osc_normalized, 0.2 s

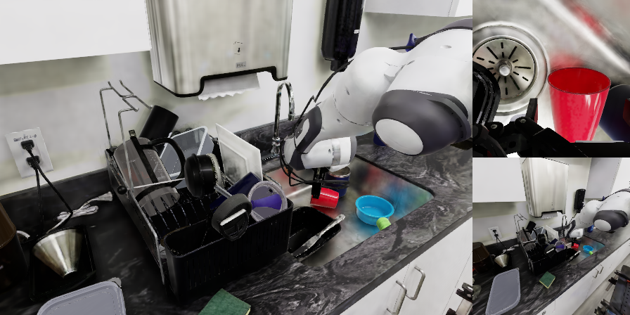R 675 -294 79, 15 -25 -96, 43 -85 29, 87. Camera 184 516 690, 66 -58 -48, -67 -75 -1

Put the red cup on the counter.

[0.014, -0.019, -0.064, -0.008, -0.004, -0.001, -1.00]
